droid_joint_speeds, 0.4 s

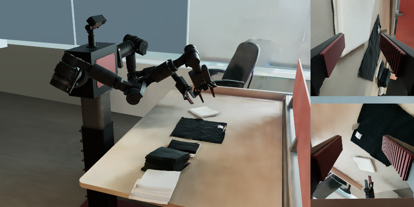R joints -22 93 117 -62 20 104 79, 628 22 281, 17 55 -82, -81 -39 -43, 59. L joints 94 91 -145 -96 -79 78 -18, 424 544 71, 68 -60 -42, 31 -28 91, 53. Camera 936 -1677 868, -32 88 -34, 94 34 0

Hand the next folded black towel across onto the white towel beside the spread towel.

[-0.63, -0.39, 0.35, -0.41, 0.47, 0.34, -0.85, 0.29, 0.00, 0.00, 0.00, 0.00, 0.00, 0.00, 0.00, 0.36]
